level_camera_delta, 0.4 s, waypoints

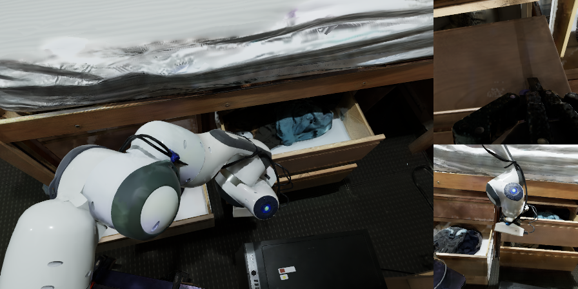R 95 988 375, -9 83 55, -100 -7 -5, 0. Camera 473, 0 89 45, 100 0 0

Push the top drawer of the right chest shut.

R483499587519505504501
